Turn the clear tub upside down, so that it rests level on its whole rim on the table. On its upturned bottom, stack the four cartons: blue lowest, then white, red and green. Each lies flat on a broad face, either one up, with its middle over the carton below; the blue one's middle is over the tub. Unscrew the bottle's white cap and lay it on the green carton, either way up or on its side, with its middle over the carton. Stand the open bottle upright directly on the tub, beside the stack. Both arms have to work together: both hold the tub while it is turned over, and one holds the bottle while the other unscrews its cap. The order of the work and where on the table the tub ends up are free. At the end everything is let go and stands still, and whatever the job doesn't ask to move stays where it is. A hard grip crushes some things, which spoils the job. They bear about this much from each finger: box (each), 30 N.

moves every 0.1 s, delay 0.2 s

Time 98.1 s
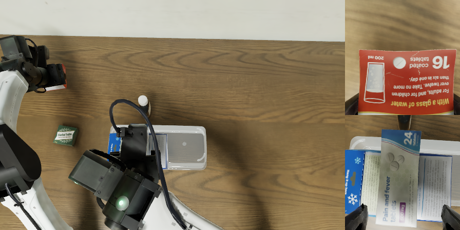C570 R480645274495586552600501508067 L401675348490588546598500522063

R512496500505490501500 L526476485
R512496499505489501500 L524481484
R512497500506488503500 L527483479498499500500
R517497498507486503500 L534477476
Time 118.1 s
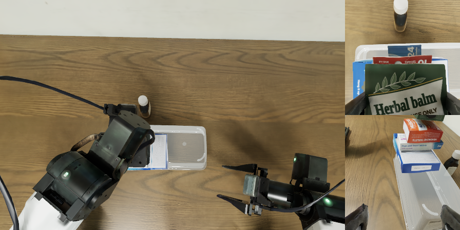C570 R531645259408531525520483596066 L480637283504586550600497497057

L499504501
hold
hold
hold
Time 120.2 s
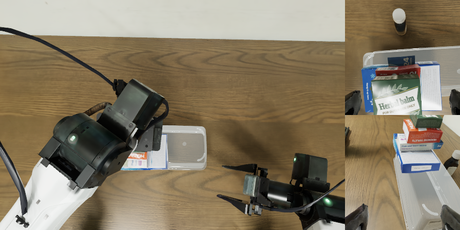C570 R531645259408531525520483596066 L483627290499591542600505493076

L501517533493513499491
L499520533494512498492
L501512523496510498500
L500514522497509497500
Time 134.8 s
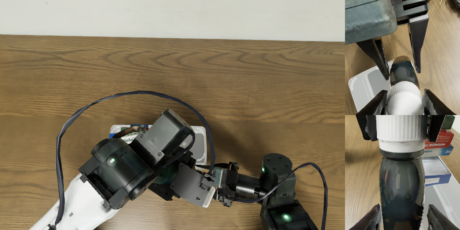C570 R516651263408531525521484596042 L511634260552585497460521411030

R500498502501500500488
R500498502501500500488
R500498502501500500494
R500498502501500500494
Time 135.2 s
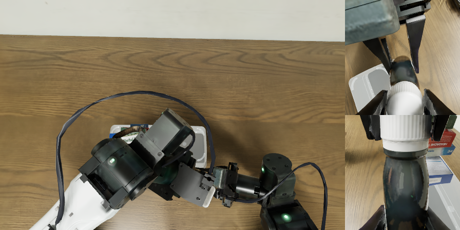C570 R516651263408531524520484597032 L511635261552585497460521411030

R500498502501500500494 L500499500500500500521
R500498502501500500504 L500499500500500500521
R500497501 L500499500501499503512
R499496501 L500499500503499506500
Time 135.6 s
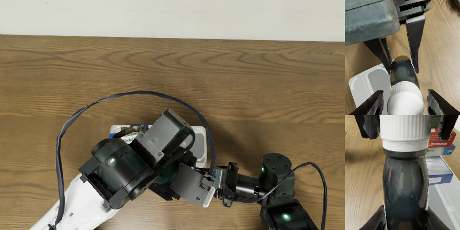C570 R516651263408532524520484597031 L511635261552585497460521411043

R499496501 L499501501506497513500
R500496501 L497504503508495519500
R500496501 L496505505508493518500
R500497500 L495505509508492516500
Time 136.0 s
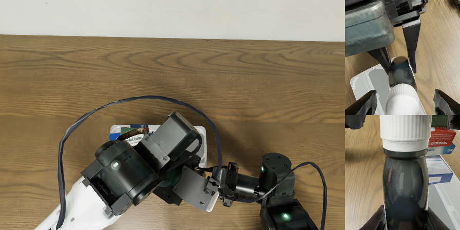C570 R516651263408532524520484597031 L512633259547589499457522412049

R499498500 L494504509512509512500
L495503508516526509500
L496503505519541508500
L497503503520550508500
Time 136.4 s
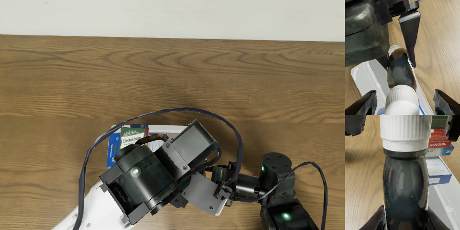C570 R516651263408532524520484597031 L512633260535594506452523415049

L498502502520554508500
L498502502521556508500
L498502501515541506494
L498503501510525505494
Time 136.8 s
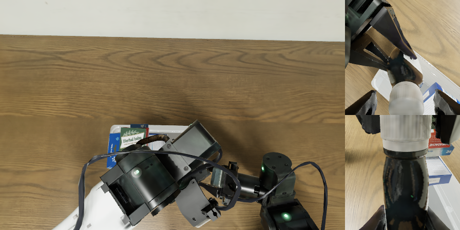C570 R516651263408532524520484597031 L511634261534594507423532445049

L498503501505512504488
L498503501503506503488
L498503500502503503488
L498503500501501502488
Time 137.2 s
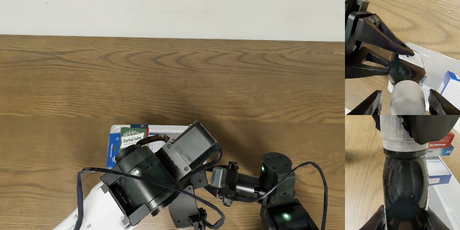C570 R516650263408532525520484597031 L511633262533594507409534477040

L500502501501501501488
L500502500501500501488
L500502500501500501494
L500502500500500501494
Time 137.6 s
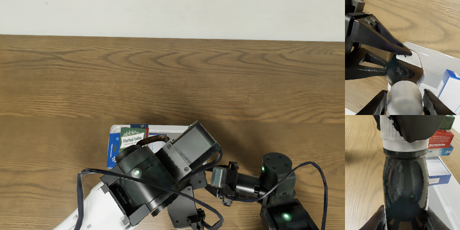C570 R516650263408531525520484597031 L510633262532594507408533479030

L500502500493479499494
L500502500485457496504
L500502500479437494500
L499502500475426493500
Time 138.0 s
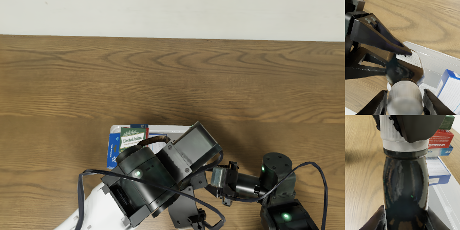C570 R516650263408532525520483596031 L510633262532594508409533474030

L499503500473421493500
L499503500472419492500
L499503500472419492500
L499503500471419492500
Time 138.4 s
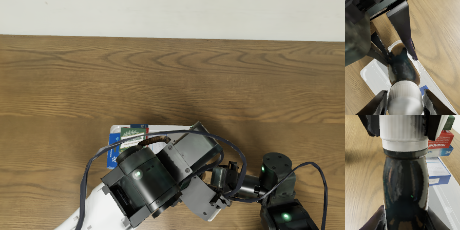C570 R516650263408532525520483596031 L511633261532594510440528425030

L499503499471418491500
L499503499470418491500
R500499498 L500504497469418490500
R499498498 L500505497469418490500
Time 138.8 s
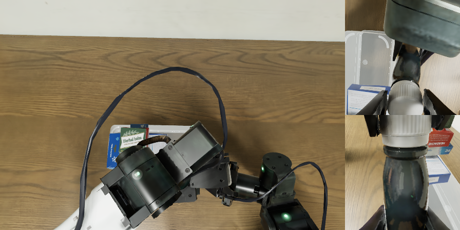C570 R516651264409532526521483596031 L512633261530594513520507402030

R499497497 L501506496468418490500
R499498497 L501506495468418489500
R499498497 L501506495468418489500
R499498497 L501506495468419489500
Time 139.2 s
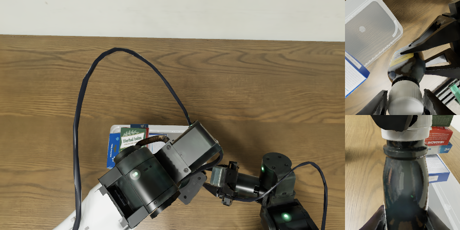C570 R516651264409533526521483596031 L513632262529595514576486436030

R499498497 L501506494468419489500
R499498497 L502506494468419488500
R498498497 L502507494468418488500
R499499498 L502507495469419489500
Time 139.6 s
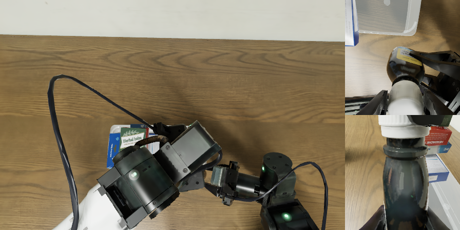C570 R517651264409533526522483596031 L513631263528595513595471511030

L500502496477440492500
L500499496484462495500
L499495495489479497500
L498492496492488498500
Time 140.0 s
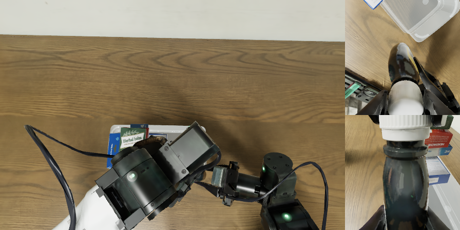C570 R516650263408531525521484596031 L513631264529595511556474579030

R500502501 L498490498495493498500
R501504504500502498500 L497490499497495498500
R502505505500503498500 L497489501498495498500
R502505505500503497500 L497489501498495498500
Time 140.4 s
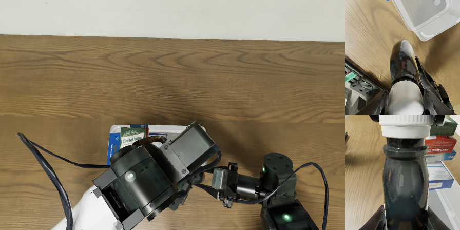C570 R515649262407529522518484597031 L512629262528596508547479586030

R502506504499503497500 L497488501499496498500
R502506504499503498500 L497490501498496498500
R503505504499503498500 L498492502498496498500
R502505503498503498500 L499495501498496498500
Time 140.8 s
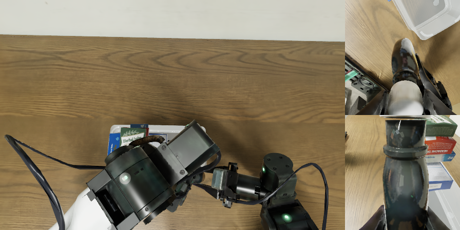C570 R515649262407529523518483597031 L512627262528596508547479586030

R501504501 L499497501498496498500
R501503500 L498498501498496499500
R500502499 L497498501497496499500
R500501498 L499498501498497499500
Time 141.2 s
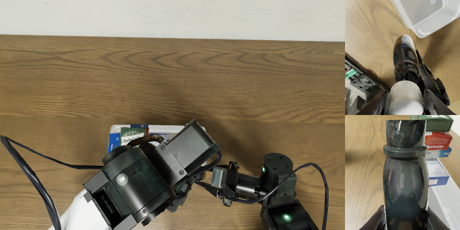C570 R516650264409531526521482596031 L512625262529595509547478586030

L499498501499498499500
L499499502
L499499502
L499500501
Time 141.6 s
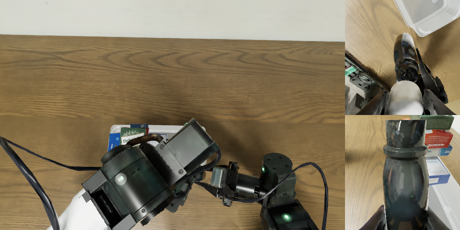C570 R516650263409532525521483596031 L512625262530595508545479587030

hold
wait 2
L494501500
L488502501501500502500
R499497504500500502500 L475503503502500504500
